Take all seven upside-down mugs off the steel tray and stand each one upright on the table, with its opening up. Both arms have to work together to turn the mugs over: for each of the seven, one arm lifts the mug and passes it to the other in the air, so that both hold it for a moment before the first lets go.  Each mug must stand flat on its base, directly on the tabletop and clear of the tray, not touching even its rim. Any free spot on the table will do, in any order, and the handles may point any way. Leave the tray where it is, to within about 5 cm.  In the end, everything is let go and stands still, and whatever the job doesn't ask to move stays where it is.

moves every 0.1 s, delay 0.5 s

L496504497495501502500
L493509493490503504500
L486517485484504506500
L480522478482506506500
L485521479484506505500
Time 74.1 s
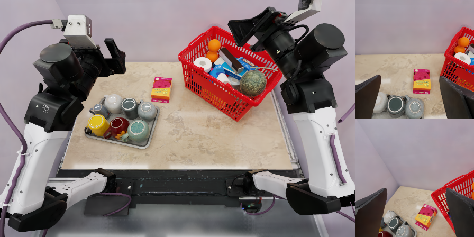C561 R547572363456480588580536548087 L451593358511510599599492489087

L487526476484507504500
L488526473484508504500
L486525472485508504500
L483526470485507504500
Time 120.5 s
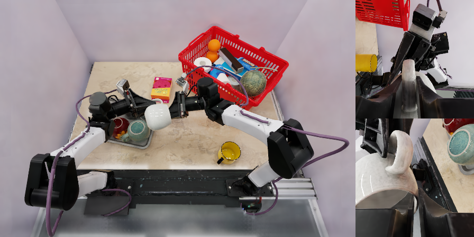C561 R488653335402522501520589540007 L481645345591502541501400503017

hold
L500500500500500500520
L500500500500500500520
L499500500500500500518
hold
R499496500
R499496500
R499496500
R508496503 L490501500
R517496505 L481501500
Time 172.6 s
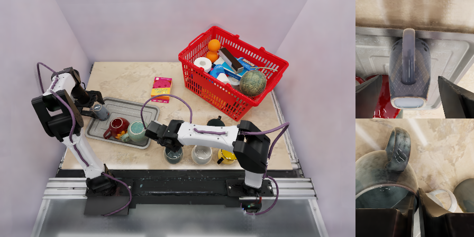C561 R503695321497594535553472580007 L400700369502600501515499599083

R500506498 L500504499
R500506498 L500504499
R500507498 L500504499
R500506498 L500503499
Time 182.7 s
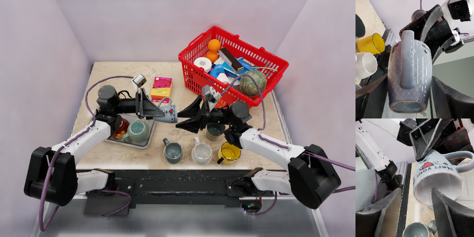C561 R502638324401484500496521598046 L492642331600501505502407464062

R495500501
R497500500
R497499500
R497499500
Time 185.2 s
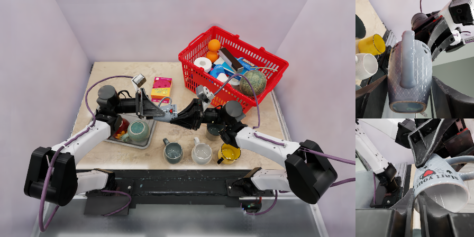C561 R497639324401484500497522598008 L492641332600501505503407464062

R501495500
R501495500
R509495501 L491502499
R518495501 L482502498
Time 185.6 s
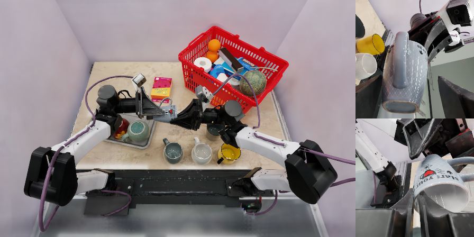C561 R497640324401485501497524597008 L492641332600501505502406465083

R522506505504504497493 L468502498503497501500
R523517508506508492493 L458503497506494502500
R518535509506508486493 L461506496510490505500
R513553512503508480493 L469512495511489507500
R509554513499506481493 L482516495506492507500
R509557516498506479493 L483520500505491508500
R509554518498505478493 L482522506506488510500
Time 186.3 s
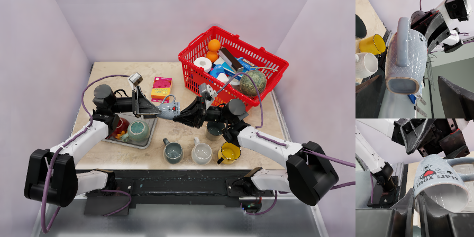C561 R500638326401485503500520598008 L487640333600500508503408462083

R510553521499504476493 L476520511508485513500
R510549522499504475493 L475517513511485516500
R512545520499502475493 L473516514512487519500
R514544517498501474493 L472520513510488521500
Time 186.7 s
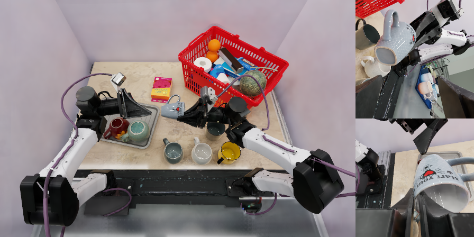C561 R503645329400496509509512599008 L478638331598503518512415449083

R515542516496500473493 L470526512508489523500
R516541514495500473493 L468529510507490524500
R517538511494500473493 L465532508505492526500
R519537509493500473493 L462534508503494528500
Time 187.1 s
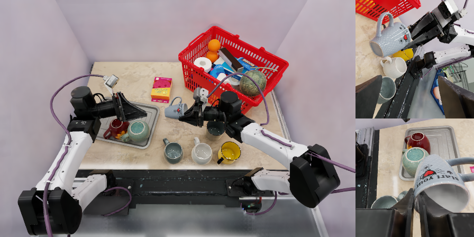C561 R505657336403517515516509598008 L473640334595511531527423443083

R520534507493499473493 L459537506501496529500
R519531506492499473493 L458538503500498529500
R519529504492498473493 L456540499498500529500
R520527502492499473493 L455539497497502529500
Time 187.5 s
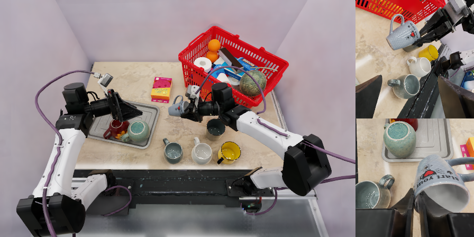C561 R507665344410539518521504598008 L465643338587524543548438437083

R519526499491498473493 L454539495496504529500
R518525496491498473493 L453539494496506529500
R515520491491497480493 L466530492496505521500
R516519490491498480493 L467529492495507520500
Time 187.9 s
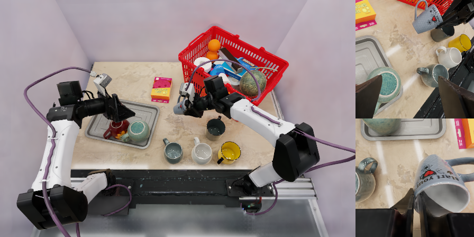C561 R510671351422560519524500597008 L454650342575543549566457438083

R517518490491498479493 L465529492494508521500
R515517494491498476493 L461532493492510523500
R514519494491497475493 L460535491491511523500
R515518488491497479493 L470527490492509517500
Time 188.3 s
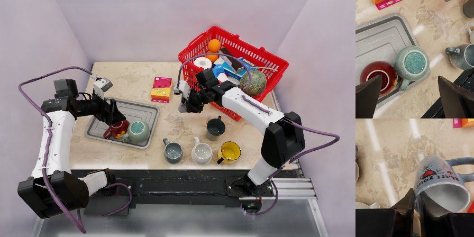C561 R513676356439577518524497597008 L442659343562563548573476436083

R518518485491498479493 L474524490492510516500
R519516485491498480493 L478521491492510514500
R516513488492498481493 L479521491492510513500
R514516488492498485493 L484522491492508510500
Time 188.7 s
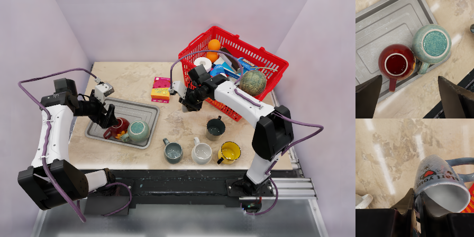C561 R515678359453587516523494597008 L432667342550576542572490431083

R514518485491498488493 L488520491493506507500
R514518483491499490493 L492518491493504505500
R512517484492499492493 L493519491493503503500
R510516485493499493493 L495520491493503502500
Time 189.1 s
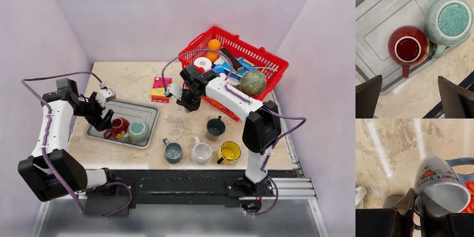C561 R516681360468594514520492598008 L425673342540585534566499425083

R509516485493499494493 L496521491493503501500
R508518484493499494493 L497522490493503501500
R508518484492499494493 L498521490493502500500
R508518484492499494493 L499518490494502500500
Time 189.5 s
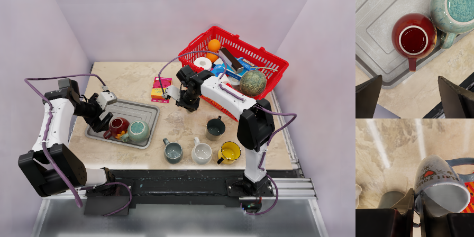C561 R518684361476596512518492598008 L421676341534589530562503421083

R508516484492499495493 L500515491494501499500
R509514484492499495493 L501514490494501499500
R509513484493499496493 L502514490494500498500
R508512484493500496493 L502513490494500498500
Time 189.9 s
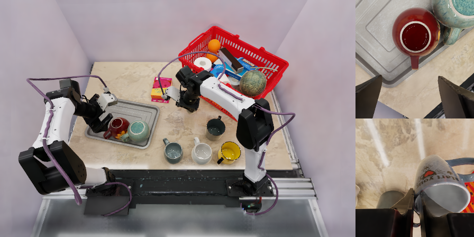C561 R518685361478597512518492598008 L420678341532591528559504420083

R508512484493500496493 L502512491495500498500
R507509487494500497493 L501507494497500498500
R505505490495500498493 L500503496
R503503494497500498493
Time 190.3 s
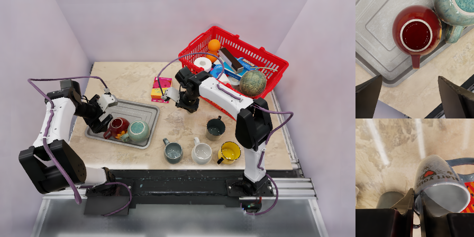C561 R518686361479597512517492598008 L419679341531591527558504419083

R502502496 L502500499
L502500499
L502500498
L501500499
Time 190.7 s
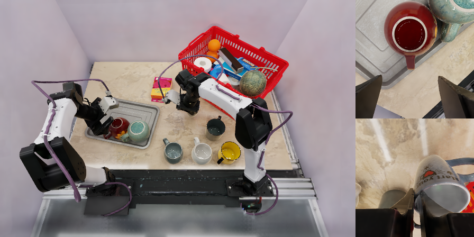C561 R519689358481598508517495598008 L420683339532592523558500418083

L501499499
hold
hold
hold
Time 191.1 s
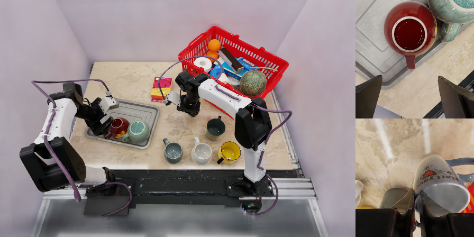C561 R520689357483598506517497599008 L420683339532592523558500418083

hold
hold
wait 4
L500499501500500501468
L500499501500500501468
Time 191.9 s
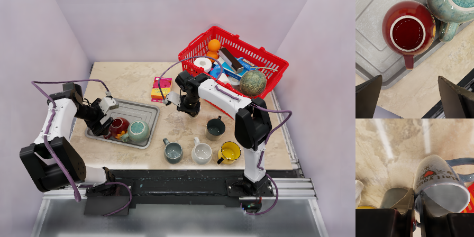C561 R520690357483598506517497599008 L420683339533592522558499418083

L500499501500500501478
hold
hold
hold
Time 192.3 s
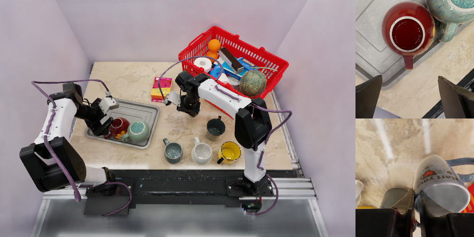C561 R520690357483598506517497599008 L420683339533592522558499418079

hold
R500506501499500500493 L498505501
R501514501497500500493 L497510502
R501518501497500500493 L497518503
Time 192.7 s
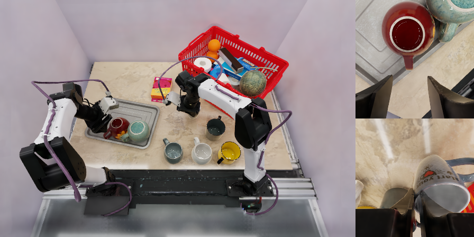C561 R520690357483598506517497599008 L420683339533592522558499418051

R500522502497501500493 L497525503
R499521502 L497530502
R498518504 L497530503501501501500
R498512504 L496529504
R498508505 L497528504503501502500
R498506504 L497521503503501502500
R498506504 L497519504503501502500
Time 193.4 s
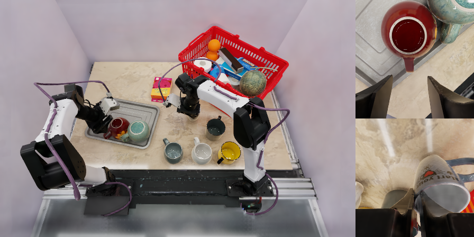C561 R521693356484599503516499599008 L420686339534592522558498418051

R498506504 L497517504502501502500
R498506504 L497519502
R498506504 L498518500
R498506504 L498516500
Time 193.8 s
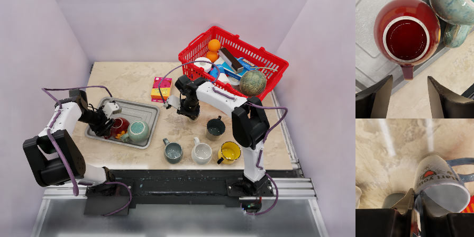C561 R521696356485599503516500599008 L420694339534592521558497418051

R498505503 L498515500
R498505503 L498515500
R498505503 L498515499
R499505503 L499512499
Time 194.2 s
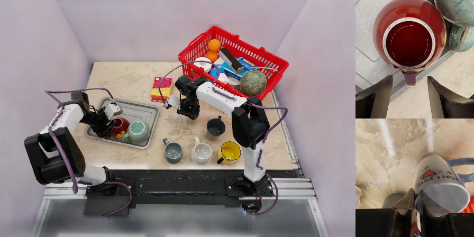C561 R521696356484599503516500599008 L420698340534592522558498418051

R499505503 L499509499
R499505502 L499508498
R499505502 L498507497
R499505502 L498507497
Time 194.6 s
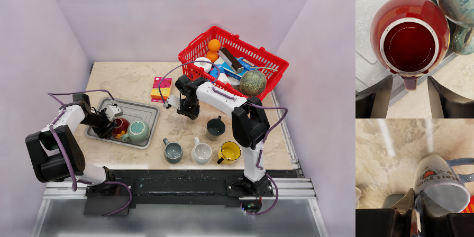C561 R520696356484599503516500599008 L420700340534592522558499418051

R499505502 L499506497
R499505502 L498503499
R499505502 L498502500
R500505502
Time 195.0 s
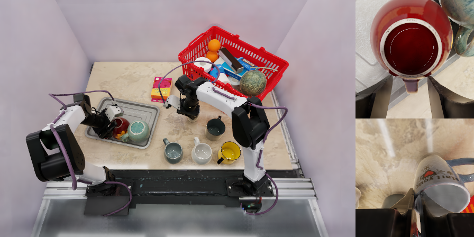C561 R520696356484599503517499599008 L419702341533591523558499418051

R500505501
R499505501
R500505501
R500505501
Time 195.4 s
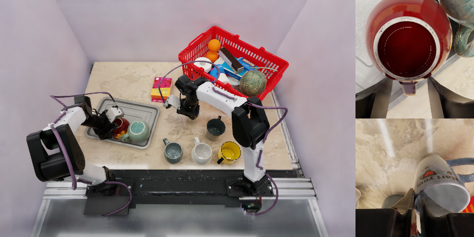C561 R520696356484599503517499599008 L419703340533592523557500418051

R500505501499500500523 L501500499500500500460
R500505501499500500523 L501500499500500500460
R500504500499500500521 L501500499500500500461
R503499497 L500500500500499500481
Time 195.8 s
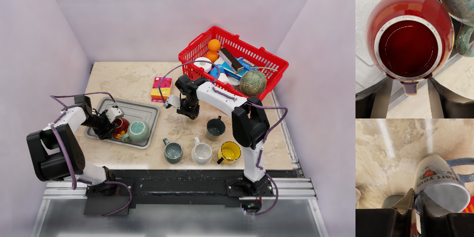C561 R520696356483599503517499599008 L419703340532592523557500418051

R503494496 L500500500500499500481
R503493497 L500500500500499500481
R503493497
R503493497
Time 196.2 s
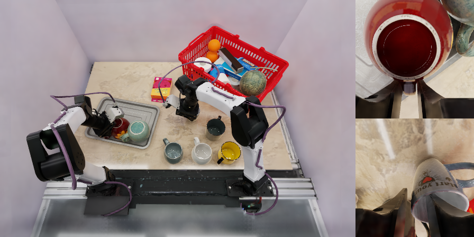C561 R519698358482598504517499599029 L419703340532592522557500418020

R502493497
R501494499
R500494500
R501485501 L500491500
R502477501 L500482500
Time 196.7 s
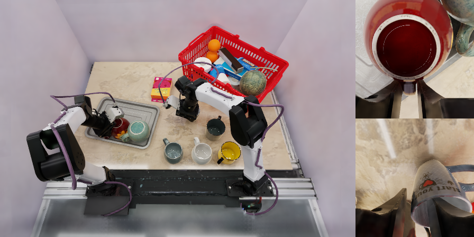C561 R520699357483599502517500599030 L419703340532592522557500418020

R503467500502501504500 L501471501505494498490
R503460502503503508500 L502459503511489497490
R500464502505505514500 L505451507516484495490
R498471502506507518500 L507451510520481492490
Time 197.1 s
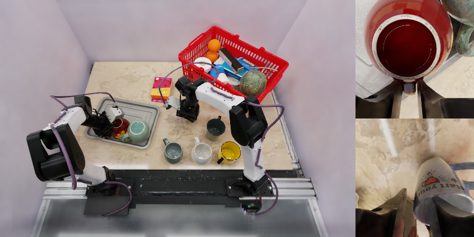C561 R520698356484599501517501599030 L419703340532592522557500418020

R495482500505507519500 L513456510519481487490
R492492500504507520500 L517458512518481483490
R487494503505507521500 L522455517519483480490
R486494504506507522500 L525450521520484478490
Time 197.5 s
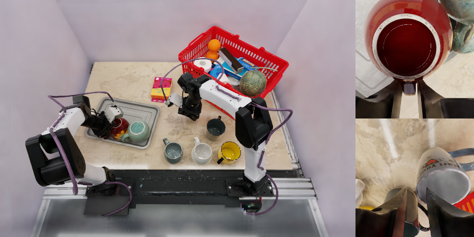C561 R522690356481598503518501598030 L419699339531592526561502421020

R485490505507507522500 L529446521519486475490
R483486507507507523500 L531444520518488472490
R483485508507507523500 L535444518516491470490
R483486507507507524500 L538441516515493469490
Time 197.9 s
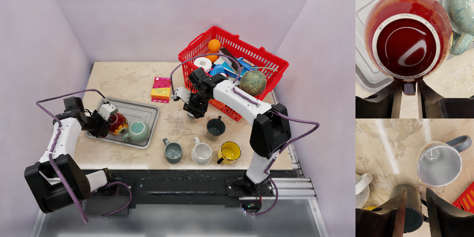C561 R524683354466593509524500597030 L420690337527586543577507436020

R484486506507506524500 L541439514513496468490
R484485506507506524500 L544437513513499468490
R483481507508505524500 L546436511512503468490
R483480507508505524500 L549434509512505468490
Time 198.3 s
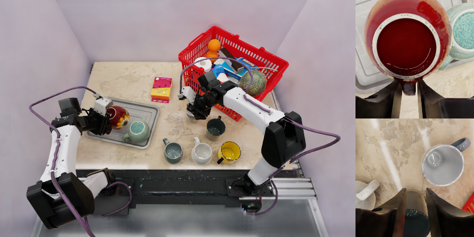C561 R524681352451586515529500596030 L426681339533576555587497451020

R484479506508505524500 L551433506511509468490
R486483507506503519500 L540440506513509476490
R486481507507503519500 L540440504512510477490
R486480507507503520500 L541440501511511476490
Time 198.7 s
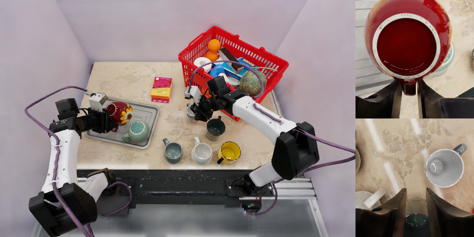C561 R523678350437574523535501594030 L434674338544566560589474463020

R488480503507503522500 L548438498510514473490
R489475503507503523500 L550439494509516471490
R489470504508503524500 L551441491508517471490
R489467504508502525500 L549447487505518471490
